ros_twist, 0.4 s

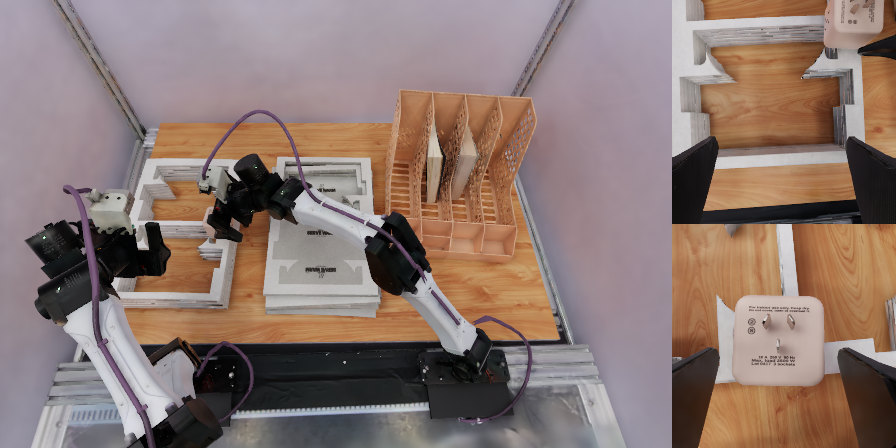R 338 249 133, 9 87 -49, 99 -10 -1, 84. L 207 364 241, 78 -7 -62, -9 -100 0, 84. Camera -139 5 936, 49 -3 -87, -4 -100 2

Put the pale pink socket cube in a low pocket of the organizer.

right_twist: {linear: {x: 0.001, y: -0.002, z: -0.005}, angular: {x: -0.02, y: 0.01, z: -0.06}}
right_gripper: {position: 0.084}
left_twist: {linear: {x: 0.000, y: 0.000, z: 0.000}, angular: {x: 0.00, y: 0.00, z: 0.00}}
left_gripper: {position: 0.084}
